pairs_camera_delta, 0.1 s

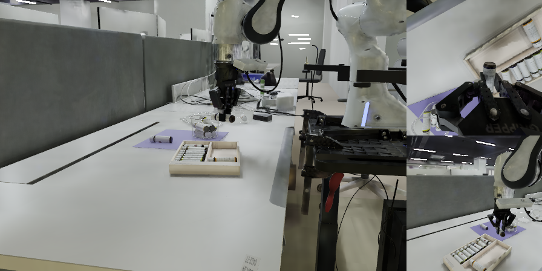R 67 -57 1255, -1 98 19, -63 14 -77, 23. Camera 306, 0 -98 -20

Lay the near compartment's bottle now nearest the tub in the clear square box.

position x=+18 y=-16 z=+41 rotation rx=+0.5 ry=+4.1 rz=-0.1 grip=-23
